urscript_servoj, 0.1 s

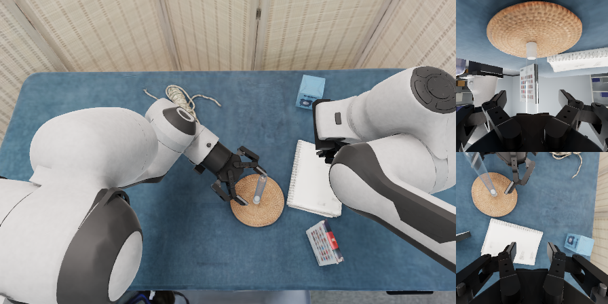R joints -92 22 96 -136 -24 146 -122, 544 -191 232, 23 17 -96, 96 10 25, 52. L joints -10 37 0 -111 -62 98 -75, 454 -47 104, -47 -80 -36, 86 -51 0, 85. Camera 226 0 867, 40 4 -92, 7 -100 -1
servoj([-1.6024, 0.3901, 1.6682, -2.3793, -0.4110, 2.5499, -2.1266]) # right
rq_move(100) # right
servoj([-0.1762, 0.6467, -0.0042, -1.9326, -1.0800, 1.7104, -1.3154]) # left
rq_move(1) # left

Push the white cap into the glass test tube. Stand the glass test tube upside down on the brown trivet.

servoj([-0.1687, 0.6493, 0.0030, -1.9222, -1.0698, 1.6991, -1.3214]) # left
